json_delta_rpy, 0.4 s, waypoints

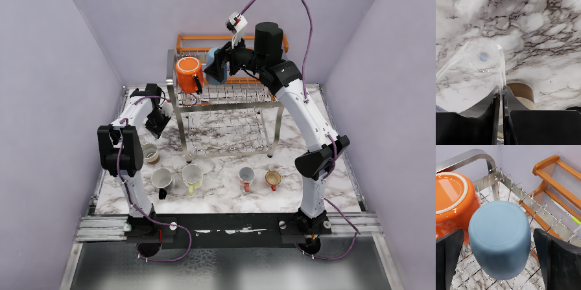R 458 41 413, 56 81 -16, 82 -57 1, 87. L 385 309 75, 13 -2 -99, -52 -85 -6, 7. Camera -113 42 855, 49 -1 -87, -1 -100 0

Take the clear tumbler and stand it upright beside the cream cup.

{"right": {"position": {"x": 4.9, "y": 3.8, "z": -5.7}, "rotation": {"roll": 0.3, "pitch": 0.6, "yaw": 0.1}, "grip": 1.00}, "left": {"position": {"x": 2.0, "y": 1.8, "z": 3.1}, "rotation": {"roll": 0.7, "pitch": -1.1, "yaw": 0.1}, "grip": 0.00}}
